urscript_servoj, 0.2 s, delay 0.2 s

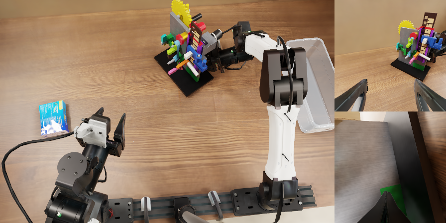R joints 0 144 103 -44 -68 5, 469 -90 43, 3 93 -36, -2 -36 -93, 0. L joints -20 8 18 -17 0 0, 217 170 243, 93 -34 -14, -34 -94 0, 57. Camera -41 47 891, 37 -2 -93, -8 -100 -1
servoj([-0.0031, 2.5155, 1.8058, -0.7718, -1.1890, 0.0853]) # right
rq_move(255) # right
servoj([-0.3489, 0.1436, 0.3090, -0.2994, -0.0072, 0.0031]) # left
rq_move(102) # left

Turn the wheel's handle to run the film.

servoj([-0.0010, 2.4662, 1.7725, -0.7626, -1.1737, 0.1097]) # right
rq_move(100) # left
